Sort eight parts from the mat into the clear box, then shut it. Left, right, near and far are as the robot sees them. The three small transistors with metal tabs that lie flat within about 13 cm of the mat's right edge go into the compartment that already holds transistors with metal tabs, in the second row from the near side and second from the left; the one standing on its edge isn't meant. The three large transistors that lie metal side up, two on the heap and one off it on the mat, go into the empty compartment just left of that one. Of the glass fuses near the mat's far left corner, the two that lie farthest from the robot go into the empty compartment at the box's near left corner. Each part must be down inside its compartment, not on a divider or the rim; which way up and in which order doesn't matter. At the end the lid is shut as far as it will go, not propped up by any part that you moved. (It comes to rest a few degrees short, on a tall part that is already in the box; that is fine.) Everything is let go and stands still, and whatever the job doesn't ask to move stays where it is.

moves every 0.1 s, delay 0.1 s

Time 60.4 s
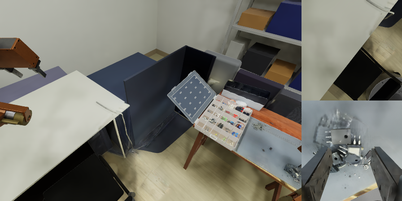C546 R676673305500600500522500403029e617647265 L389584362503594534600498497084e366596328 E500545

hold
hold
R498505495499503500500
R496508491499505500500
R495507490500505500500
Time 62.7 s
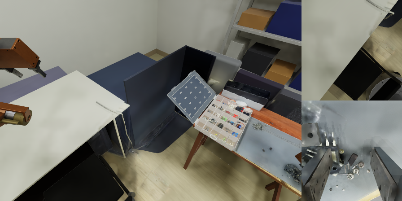C546 R674681299501600500517500402029e613649257 L389584362503594534600498497084e366596328 E500545

R502503496e504501491
R503503493e505502489
R506503492
R509503493
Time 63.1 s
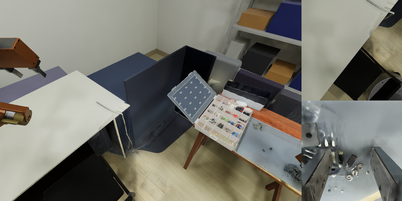C546 R674682298501600501519501402029e614649254 L389584362502594534600498498084e366596328 E500545

R511502494
R512503493
R513504491
R500500500500500500500 B500500500
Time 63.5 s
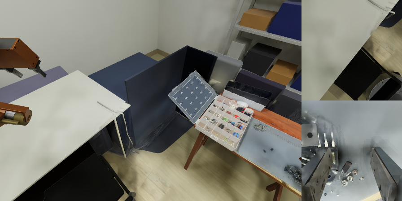C546 R677682297500600502519501402029e616649254 L389584362503594534600498497084e366596328 E500545

R500500500500500500500 B500500500
R502509494498502500500
R499504498
hold
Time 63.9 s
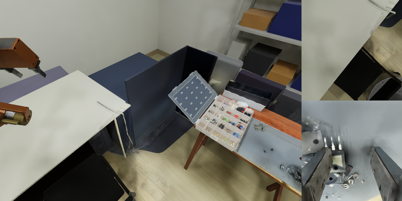C546 R678681297501600502519501402029e616649254 L389584362502594534600498497084e366596328 E500545

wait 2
R501499498499501500500
R502497497
R502499495
R503501494
